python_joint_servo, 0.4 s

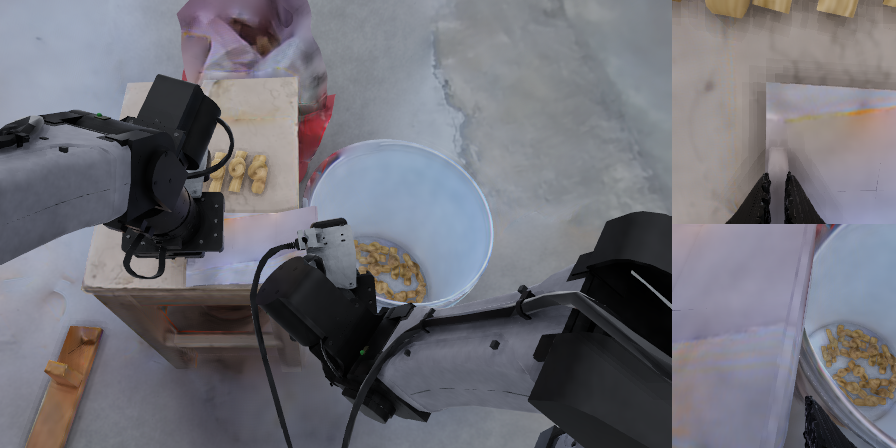R joints 48 99 26 19 29 34, 275 -48 -18, 71 5 -70, 7 -100 0, 21. L joints -23 102 61 -37 -5 -19, 325 106 19, 21 -1 -98, -7 -100 -1, 8. Camera 54 0 553, 46 -12 -88, -13 -99 7
right.servo_j([0.841, 1.719, 0.451, 0.324, 0.504, 0.598])
right.gripper.move(0.021)
left.servo_j([-0.399, 1.783, 1.064, -0.650, -0.080, -0.325])
left.gripper.move(0.008)

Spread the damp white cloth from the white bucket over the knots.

right.servo_j([0.908, 1.510, 0.427, 0.105, 0.539, 0.662])
left.gripper.move(0.000)
